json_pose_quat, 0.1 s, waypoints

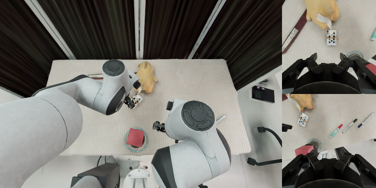R 287 -108 217, 1 -1 -100, -18 -98 1, 85. L 444 109 124, 0 0 -100, -65 -76 0, 85. Camera 207 16 848, 36 1 -93, 6 -100 2
{"right": {"position": [0.287, -0.108, 0.217], "rotation": [0.005, 0.996, -0.092, 0.005], "gripper": 0.085}, "left": {"position": [0.444, 0.109, 0.124], "rotation": [0.001, -0.937, 0.348, -0.002], "gripper": 0.085}}

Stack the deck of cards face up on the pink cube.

{"right": {"position": [0.277, -0.131, 0.219], "rotation": [0.001, 0.997, -0.074, 0.000]}, "left": {"position": [0.459, 0.091, 0.111], "rotation": [0.001, -0.937, 0.348, -0.001]}}
